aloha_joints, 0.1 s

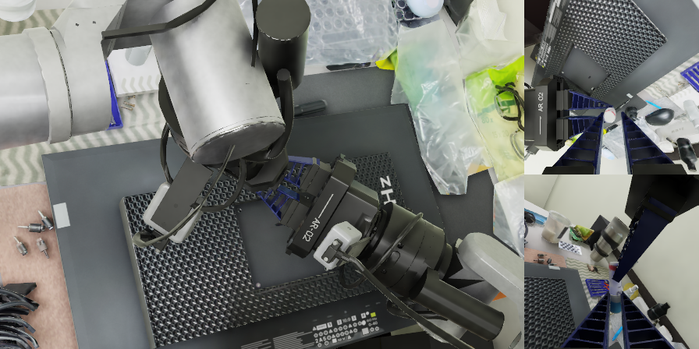R joints -8 -49 38 -102 20 -24 -80, 365 -54 171, 50 86 -8, 67 -33 66, 15. L joints -80 45 -67 -102 83 67 -127, 360 -30 194, 1 -32 -95, 64 73 -24, 26. Camera 150 193 847, 27 -35 -90, -10 -94 33
[-1.404, 0.778, -1.176, -1.785, 1.455, 1.176, -2.214, 0.25, -0.131, -0.854, 0.655, -1.783, 0.341, -0.412, -1.398, 0.15]

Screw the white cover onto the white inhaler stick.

[-1.313, 0.874, -1.187, -1.991, 1.249, 1.039, -2.356, 0.25, -0.104, -0.821, 0.658, -1.761, 0.282, -0.428, -1.345, 0.00]
